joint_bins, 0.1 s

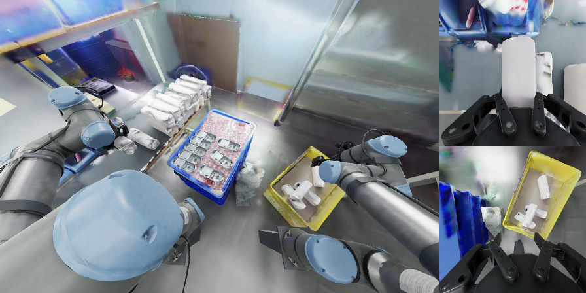R joints -98 -79 -136 -47 93 20, 349 -479 707, 13 2 -99, -47 -88 -8, 79. L joints -45 -84 -112 -60 95 -18, 426 577 850, 12 22 -97, 89 -45 0, 58. Camera 86 43 1364, 53 4 -85, 2 -100 -3

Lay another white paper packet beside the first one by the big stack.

121 110 128 138 130 129 231 128 128 128 128 128 128 54
